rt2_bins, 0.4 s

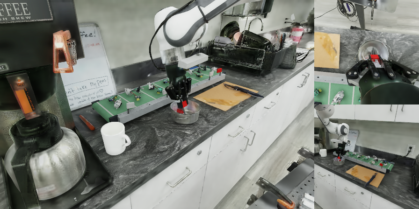R 539 209 67, -30 -9 -95, -27 96 -1, 30. Camera 46 625 425, 75 -45 -49, -52 -86 -1

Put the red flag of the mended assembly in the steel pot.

0 127 128 128 128 128 128 255
